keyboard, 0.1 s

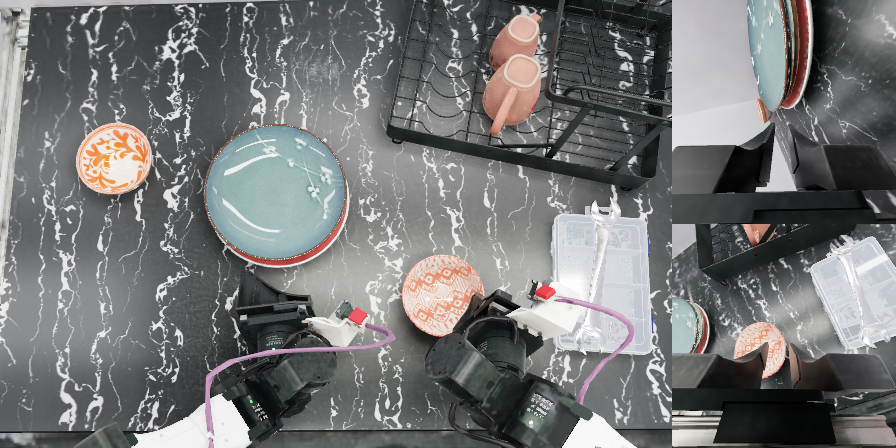R 209 913 124, 24 52 82, 88 23 -41, 35. L -116 955 159, -7 40 91, 15 91 -39, 21. Camera 1025, 0 97 25, 100 0 0

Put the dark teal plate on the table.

R> x1 L> d3 w1 e1 j1 x1
